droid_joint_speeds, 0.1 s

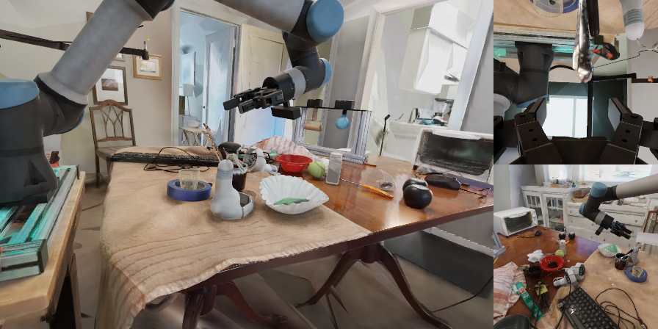R joints -201 -53 68 -40 -113 -13, 454 -131 234, -92 -8 -38, 10 -99 -4, 63. Camera 200 -677 237, 46 86 -23, 89 -46 8

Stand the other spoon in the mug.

[0.03, 0.09, -0.24, 0.15, 0.03, 0.01, 0.00]
